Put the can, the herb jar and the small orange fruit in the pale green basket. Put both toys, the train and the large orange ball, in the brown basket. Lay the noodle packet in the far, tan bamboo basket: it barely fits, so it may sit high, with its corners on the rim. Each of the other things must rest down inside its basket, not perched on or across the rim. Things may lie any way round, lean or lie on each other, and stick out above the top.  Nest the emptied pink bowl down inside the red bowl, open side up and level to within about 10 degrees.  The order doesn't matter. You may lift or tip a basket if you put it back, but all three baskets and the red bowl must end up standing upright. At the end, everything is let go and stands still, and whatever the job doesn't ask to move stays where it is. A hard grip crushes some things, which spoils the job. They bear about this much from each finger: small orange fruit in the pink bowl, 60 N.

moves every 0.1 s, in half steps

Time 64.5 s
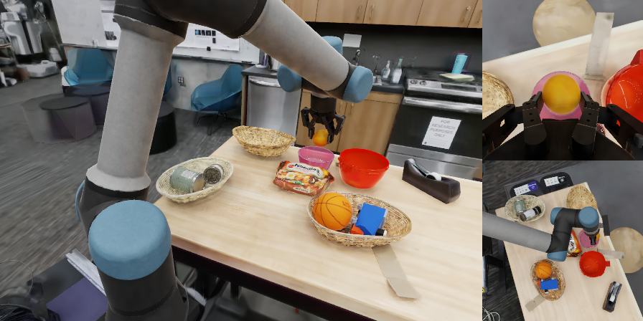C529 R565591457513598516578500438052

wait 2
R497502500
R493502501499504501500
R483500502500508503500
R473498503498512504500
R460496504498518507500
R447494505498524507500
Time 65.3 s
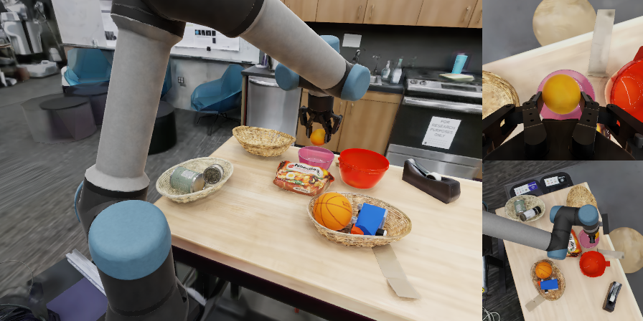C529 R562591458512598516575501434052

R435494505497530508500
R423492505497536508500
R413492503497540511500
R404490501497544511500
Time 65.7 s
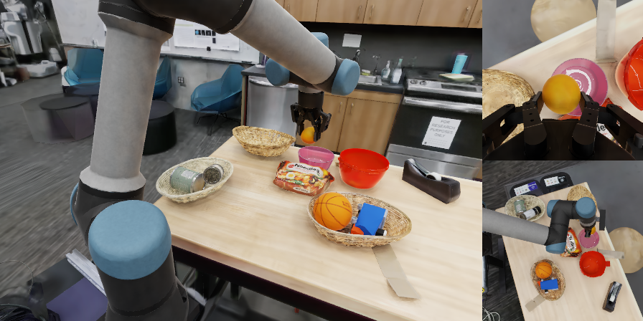C529 R554590459511599513565503424052

R397490499495548513500
R388488496494552511500
R381488494492556510500
R376488491492560510500
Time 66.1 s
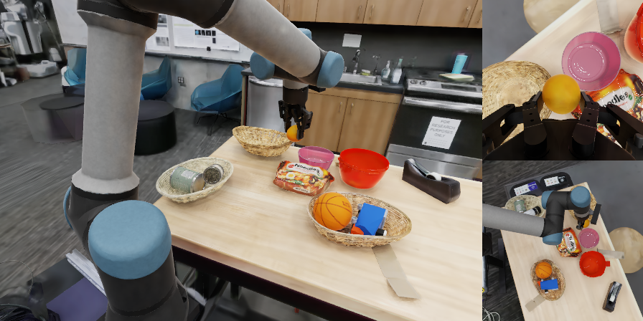C529 R541588459509599509548504412052

R372486487491562508500
R368486482491566508500
R367486478490568507500
R365486474491568505500
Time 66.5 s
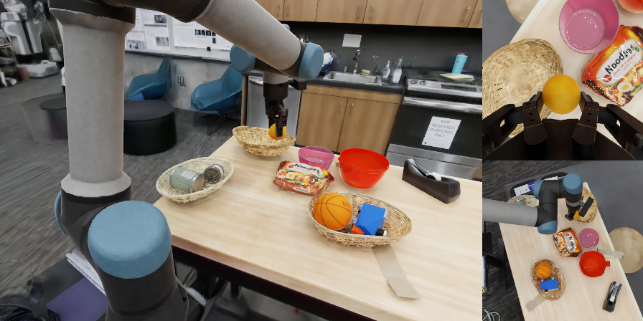C529 R528586458508600504526502403052

R366486468490570504500
R366488462490570501500
R367488458489570499500
R369488454489570497500
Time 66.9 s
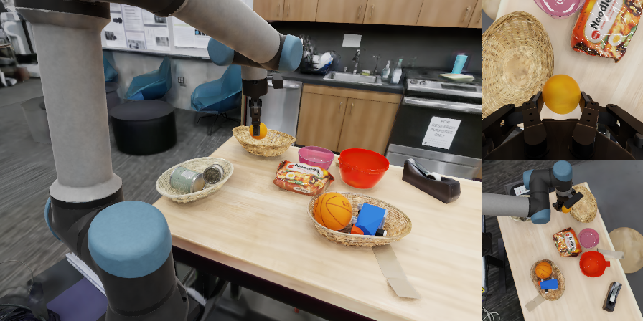C529 R510584454507600498494498400052

R374488450489570497500
R376488447489568494500
R382490445490568492500
R388490442489566491500
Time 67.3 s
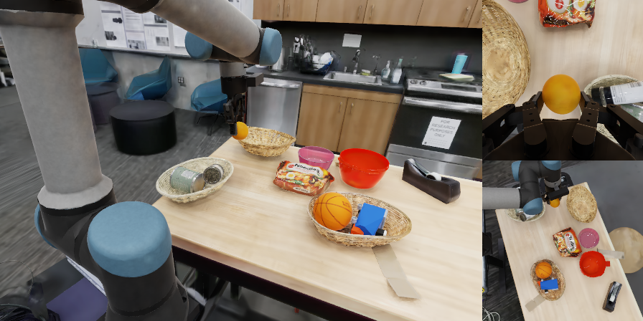C529 R495582449507599491465495406052

R392492441491564490500
R399492440492562488500
R405492440492560488500
R412494439494556487500
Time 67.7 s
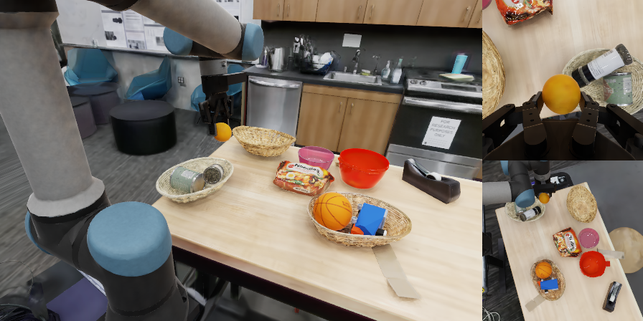C529 R482580442509599486442494419052

R419494441494552487500
R426496443494548487500
R435496446494544487500
R443498449495540488500
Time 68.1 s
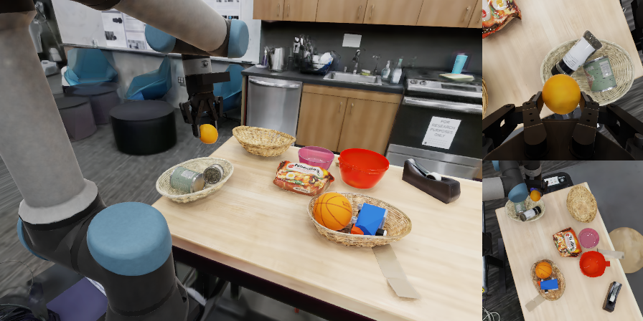C529 R473579436511598482426496433052

R450498454496536490500
R457500458496532490500
R465500464498526491500
R472500472498522491500
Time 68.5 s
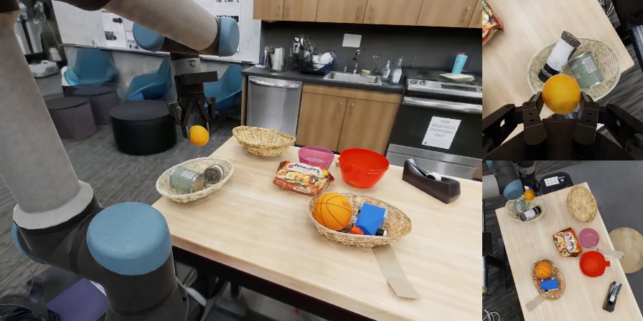C529 R468578431513597479418499443052

R480502478497516494500
R488502484499510496500
R492504488
R496504493
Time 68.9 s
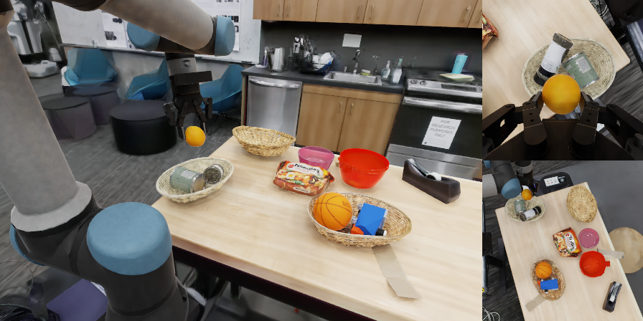C529 R466578429514597478415500447052

R497504494
R499504496
R499504496
R500502497
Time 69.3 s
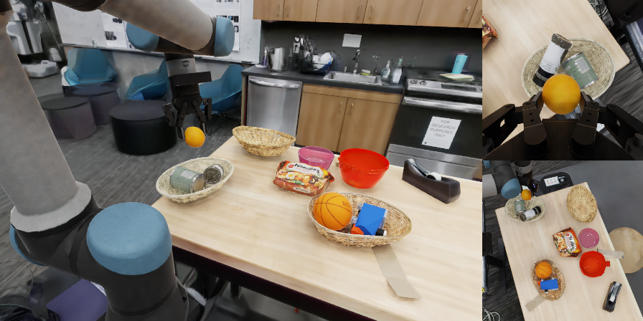C529 R466578429514597478415500448052

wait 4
R501526504
R505586512
R505642512
R505656509
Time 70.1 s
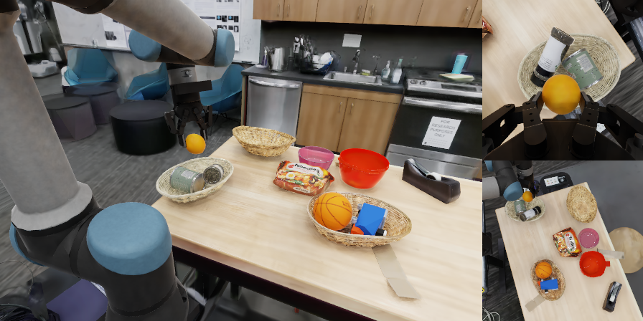C529 R466586430514597478415500448052

R504626504
R503586500
R503548500
R503526500
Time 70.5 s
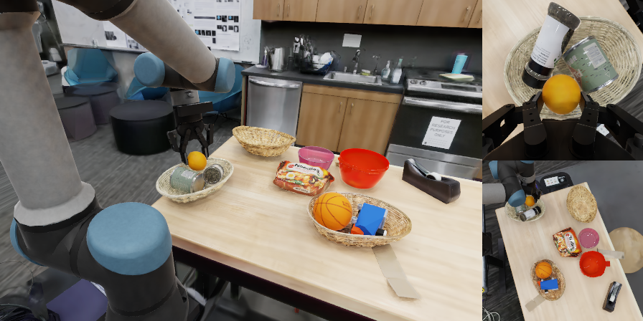C529 R466598430514597478415500448052

R503514500
R503508500
R500504500
hold
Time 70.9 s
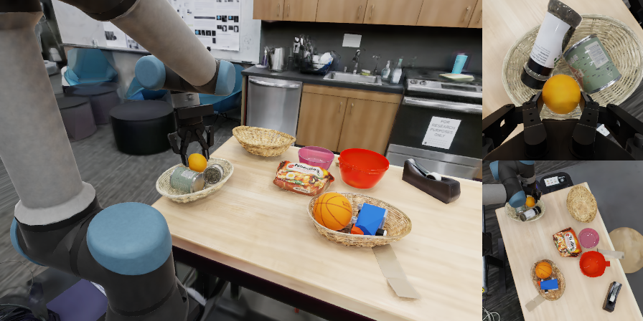C529 R467600430514597478415500448052

hold
hold
hold
R500498500500500500514
R500498500500500500514
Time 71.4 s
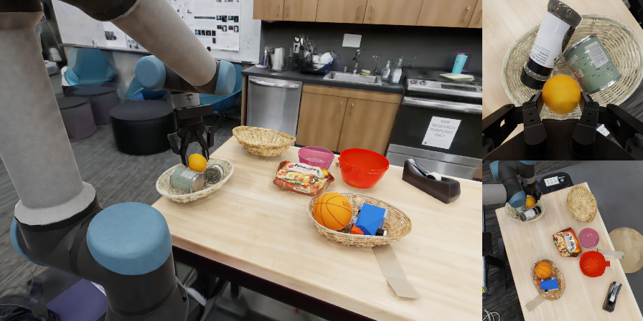C529 R467600430514597478415500448052

R500498500500500500514
R500498500500500500514
R501486501
R501476501
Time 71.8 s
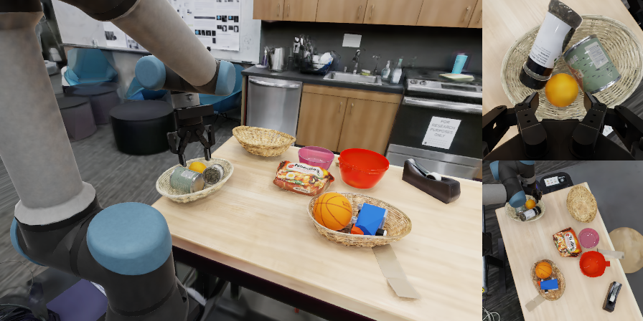C529 R467600430514596477415500448066

R500466503
R500460503
R500456503501500501479
R501454501501500501479
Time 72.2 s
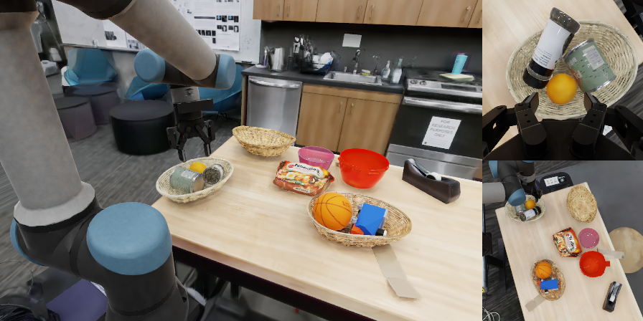C529 R466596430513596477415500448066

R501454501501500501479
R501452501
R501452501501500499493
R501452501
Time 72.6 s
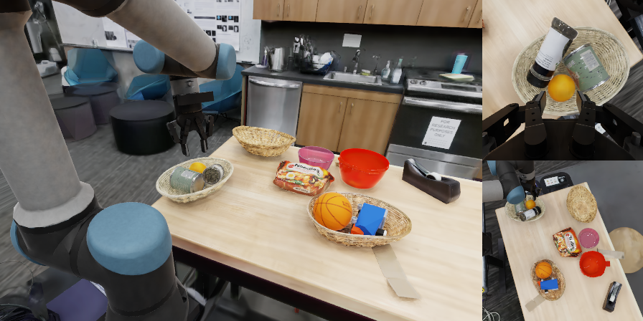C529 R467591430513597477415499448046

R501464501
R500474503
R500484503
R500490503
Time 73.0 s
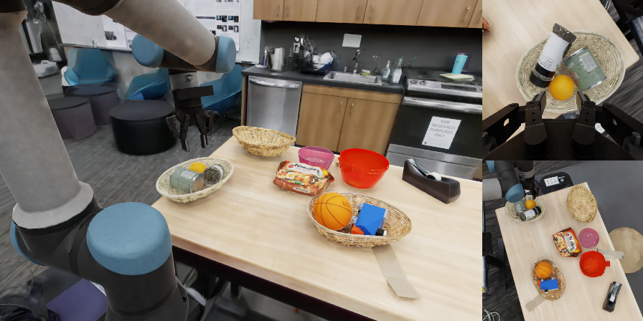C529 R467587430513596477415500448045

R499494501
R500494500
R500496500
hold
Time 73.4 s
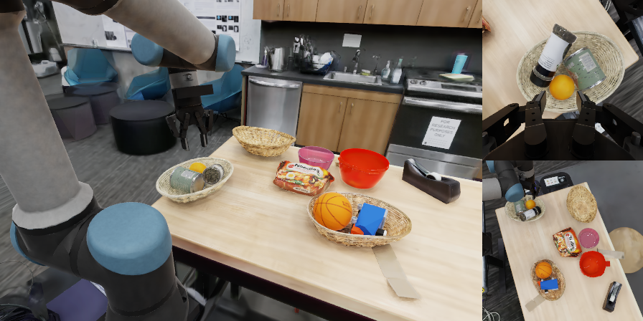C529 R467586430514597478415500448045

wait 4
R508504503500502497500
R532512511501512486500
R567522520506524471500
R608532529509540451500
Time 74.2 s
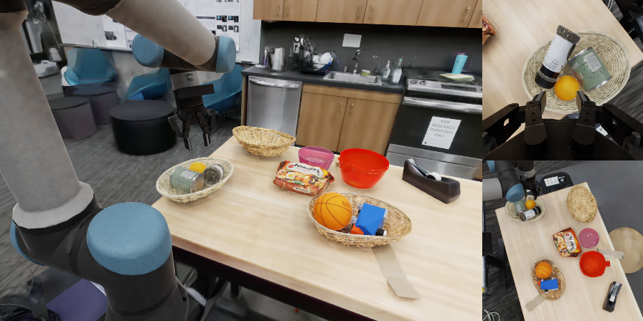C529 R470587431518596478413506452045

R644538537516554434500
R671540536524566419500
R685534534531572409500
R684526527537576404500
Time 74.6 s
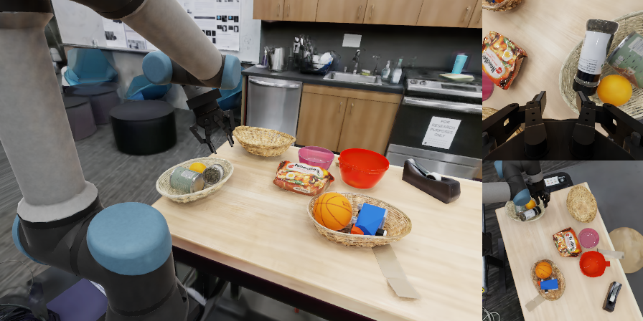C529 R486590436538590479410532472045

R673514518541574406500
R652506510542566413500
R624500503538556425500
R591498499530540443500
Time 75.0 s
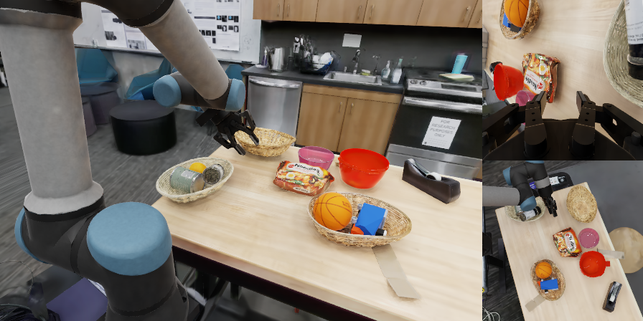C529 R508591439566572478428569509045

R558500496520526463500
R533504494511516479500
R516506494505508490500
R507508493502504496500
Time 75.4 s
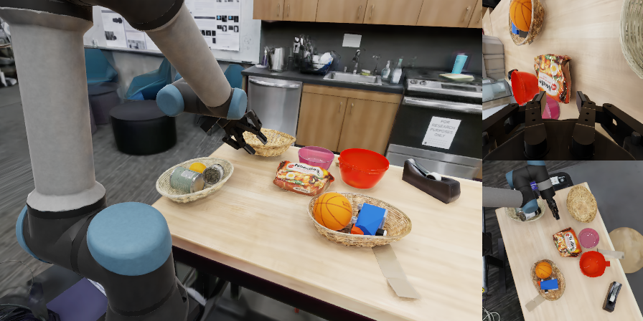C529 R514590439573565477438576520045

R503508494
R503508494
R502508496
R500506497
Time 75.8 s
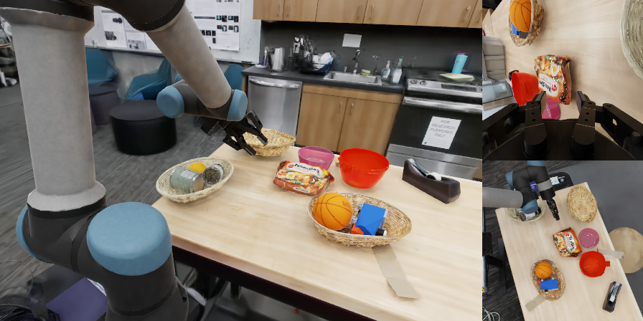C529 R514591438573564477439577520045

R500504497
hold
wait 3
R508506500
R531528499
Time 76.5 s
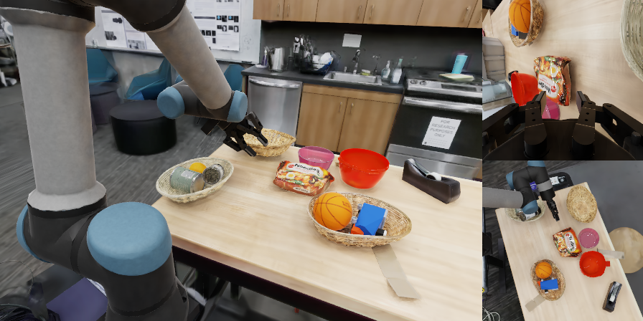C529 R514591438573564476439577520045

R560554492
R587580483
R603594471500498500500
R604592462
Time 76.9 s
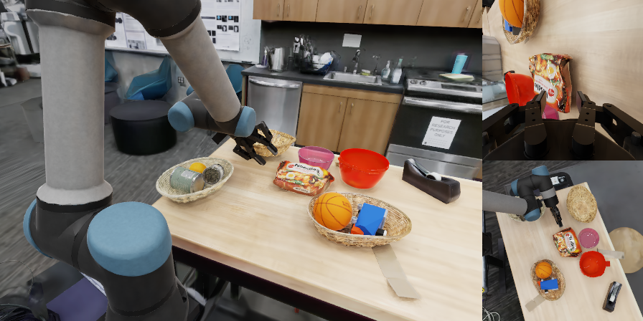C529 R522598437573564476439577520045

R587576464
R559552473
R535532482
R519516491
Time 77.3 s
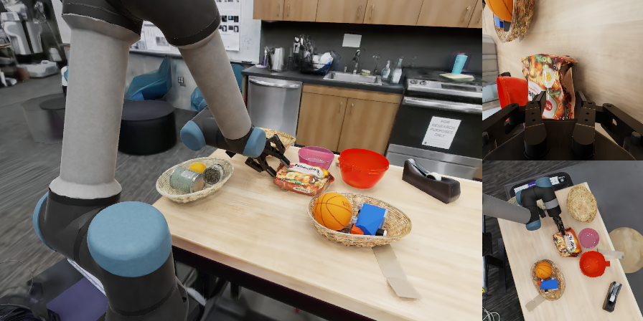C529 R532607433573564477439577520045

R509508495
R504504499
hold
hold
